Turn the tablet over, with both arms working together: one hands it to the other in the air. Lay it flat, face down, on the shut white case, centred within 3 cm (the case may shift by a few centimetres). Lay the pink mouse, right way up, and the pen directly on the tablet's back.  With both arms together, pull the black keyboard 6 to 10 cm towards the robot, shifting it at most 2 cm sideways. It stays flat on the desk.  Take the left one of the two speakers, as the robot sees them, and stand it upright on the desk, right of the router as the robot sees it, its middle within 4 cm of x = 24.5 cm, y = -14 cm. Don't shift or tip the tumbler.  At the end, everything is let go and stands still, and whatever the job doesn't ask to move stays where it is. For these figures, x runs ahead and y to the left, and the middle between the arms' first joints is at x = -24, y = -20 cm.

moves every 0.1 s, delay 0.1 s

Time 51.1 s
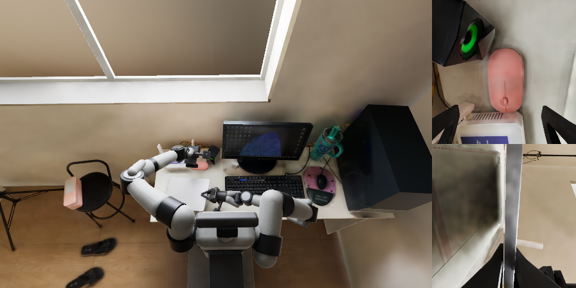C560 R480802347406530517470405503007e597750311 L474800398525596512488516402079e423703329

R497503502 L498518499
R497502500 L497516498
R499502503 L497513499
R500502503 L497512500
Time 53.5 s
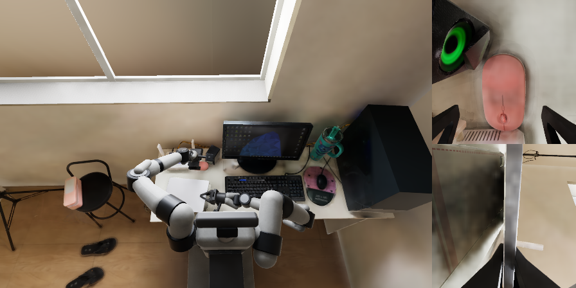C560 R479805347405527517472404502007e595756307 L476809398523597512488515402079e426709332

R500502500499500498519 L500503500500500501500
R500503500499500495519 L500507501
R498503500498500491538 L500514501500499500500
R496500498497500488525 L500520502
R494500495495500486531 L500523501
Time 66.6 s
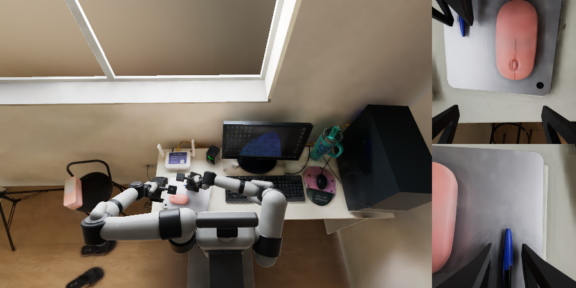C560 R458816365447584509511496599028e560758334 L432796350524596514486518403079e410684283

hold
R500497500
R500494500
R504485501500500500479
R509476502500500500479
R521476505501500498482 L501500500500500500495
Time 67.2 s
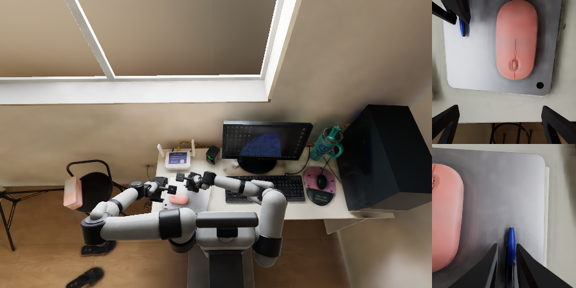C560 R458812364447584509511496599011e561757334 L432796350524596514486518403079e410684283

R530478509502501496495 L501500500500500500495
R530483507501501496500 L502500500
R531487506501500497500 L509501502500499500484
R536491505501500496500 L515502505500499500484
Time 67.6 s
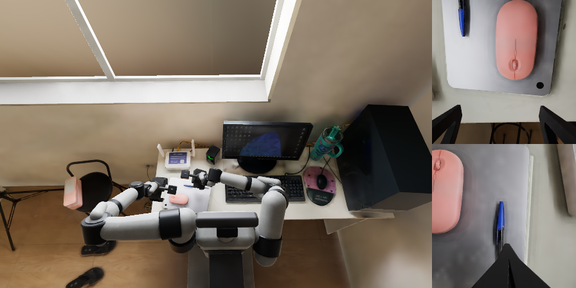C560 R468804366451586511510493599000e568752335 L432797350523596514487518402070e410684284

R540494505500500496500 L521502506500500498493
R525496504 L514501504
R525497505500501498500 L517501506501500499485
R529495503501500498500 L525503508501499499485
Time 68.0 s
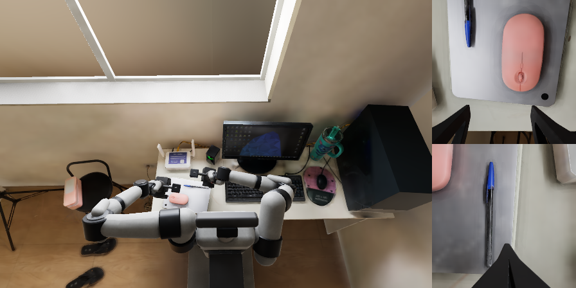C560 R481803368455589513510491599000e578746335 L437797352523596514488517402054e410685287

R538496504501500496500 L534503510501500497492
R526498503 L523502507
R524498502500499498500 L522502507500500499485
R529496500500498498500 L526503509500499499485
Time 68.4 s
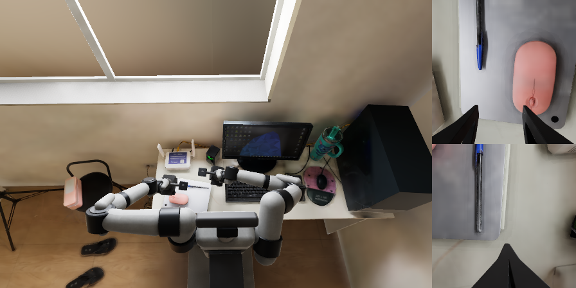C560 R493802369459590515510488599000e586739332 L445798355525596514489517402038e410686292

R539497503501499496500 L536503510501500497492
R526499502 L524502506
R525498501501500498500 L522503505500500498485
R529497501501499498500 L525503509501499499485
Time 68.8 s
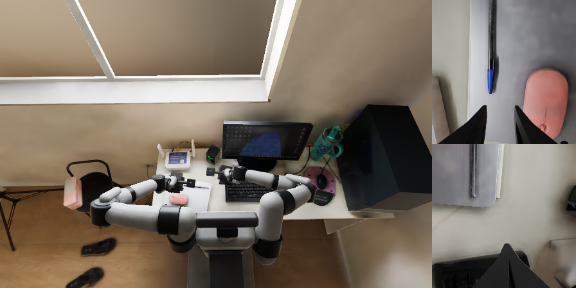C560 R504801370463592515509487599000e594732329 L455799359527595515490518402022e410689298

R539498503501499496500 L534503510501500498492
R527498503501500497500 L525502505
R525498502501500497500 L523503505501500498490
R528497502501498498500e511474489 L526504507501499498490
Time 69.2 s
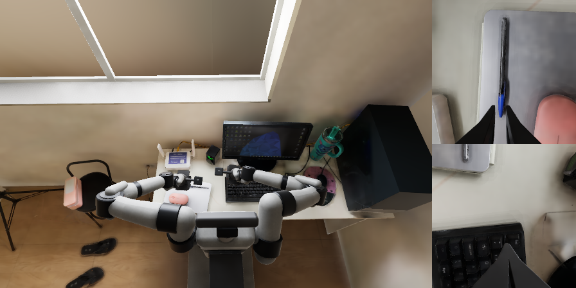C560 R516801371467593517508485599000e600724324 L464800362528595515492518402005e411692305

R538499505501499496500e513469486 L534503509
R528499506501501497500 L523502505
R525499504501500497500 L523502504500500498500
R530501504501499497500 L525504506
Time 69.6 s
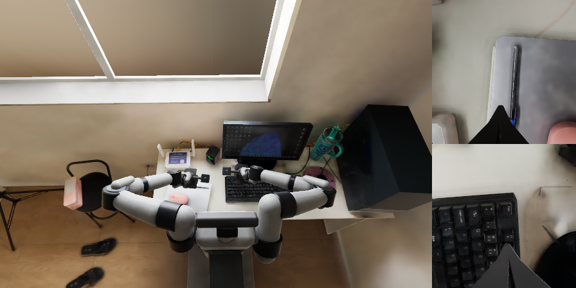C560 R527801373470594519506482598000e604716320 L474801366530594516493519402000e413696312

R539502506501500496500 L533503509501499498500
R528501505501500497500 L522503505
R525501503500499497500 L520504505500499499500
R529502504500499497500 L523505508500499499500
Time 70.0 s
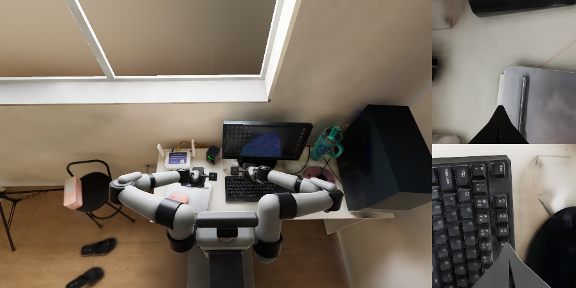C560 R539802375474595520505481598000e607711316 L484802368532593516494519402000e416701319

R540503507501500496500 L532503509501500498500e509521518
R528501504 L521503504e505516511
R525501504501500497500 L520505502500499498500
R529501506502499497500 L526504505
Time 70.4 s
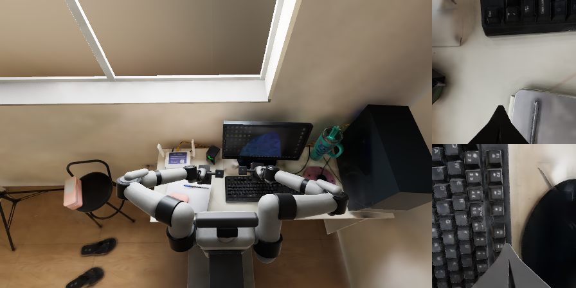C560 R551803377479595521504479598000e608707312 L493803372533593516496519402000e419707325

R538502506501500496500 L533503508501499498500
R528501504500500497500 L522502505
R524500505501499498500 L520504504
R529499507502499497500 L522505507500499499500
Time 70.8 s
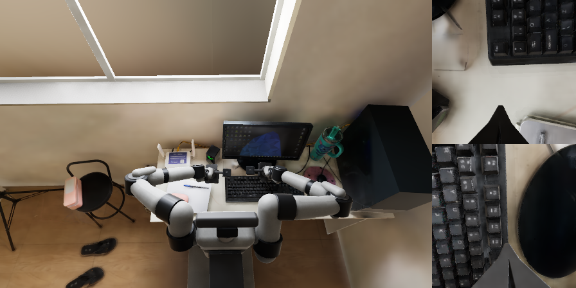C560 R562805378482596523502477597000e610704309 L503804374535592517497519402000e423712330

R540500508502500495500 L532503509
R528499506501500497500 L521502504501499499500
R522500507501500498500 L520504504
R523501508 L520505507501499499500
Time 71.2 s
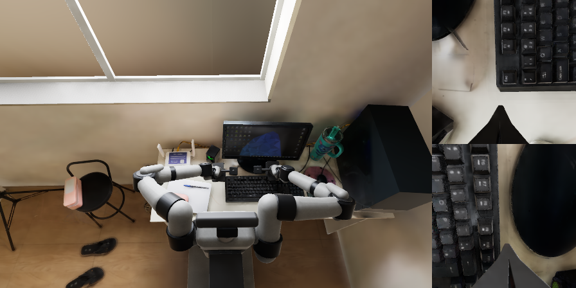C560 R574805381487596525500475597000e610702306 L512805377536592517498519402000e429718335

R526502508501500498500 L524503508
R521501505 L517503505
R514502505 L512504506
R512502506 L510504507
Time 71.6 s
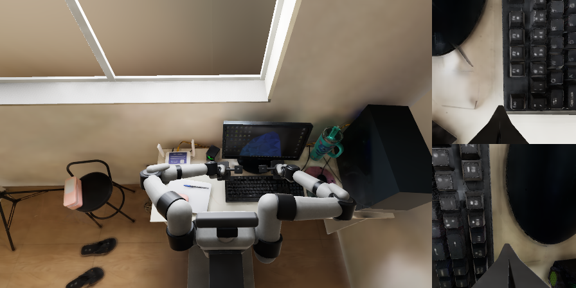C560 R582806383489596526500474596000e610702306 L519807379537591518499520402000e434722338

R511502505 L508504506500499500500
R508501505 L507504504
R505500505500499500500 L505504503
R503500505 L505503502
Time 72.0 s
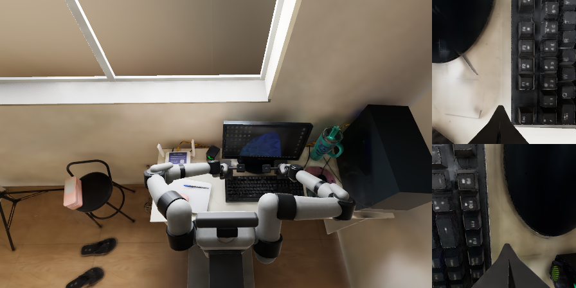C560 R587808384490596526500474596000e611703306 L522808382537591518500520402000e437724340

R500499504 L502502502
R501499503 L502502502
R502499504 L503502503
R503499505 L504502503
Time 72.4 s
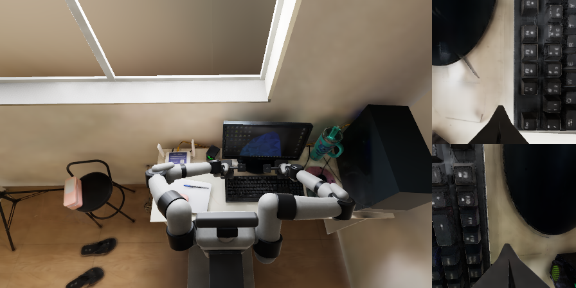C560 R588809385490596526500474596000e611704307 L523808383537591518500520402000e438724340

R501499504 L503503502
R499498503 L501502501
R498497503
R498497503
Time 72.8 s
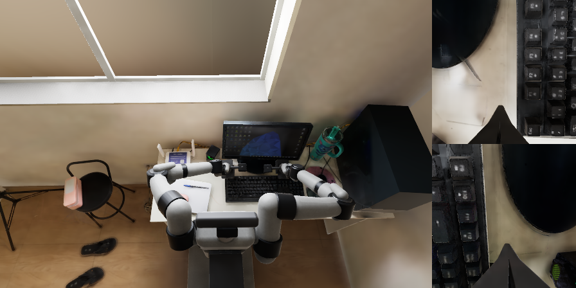C560 R589809385490596526500474597000e611704307 L524809383537591518500520402000e439725341

R499497503
R499497503
R499498502
hold
hold
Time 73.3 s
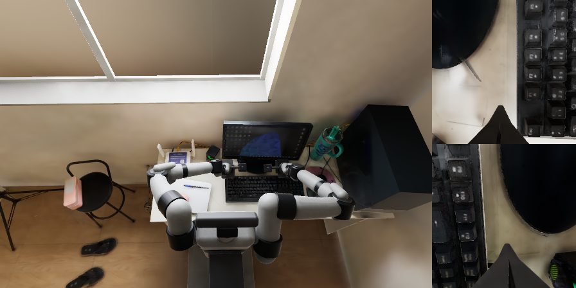C560 R589809386489596526499474596000e611704307 L524809384537591518500520402000e439725341

R500503501 L500504500
R500507501 L500509501
R500516499 L500516501
R499521499 L501521500
R499520499 L502521497
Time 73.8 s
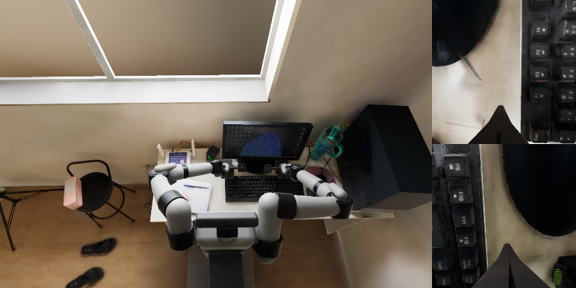C560 R589813386490596525499474597000e610706308 L523813385536591519501520402000e440727341

R498516499499500500500 L502518496498500499500
R499508495495500500500 L502512491494500499500
R500503491491500500500 L501507488490501499500
R501500487487501500500 L502502484486501499500
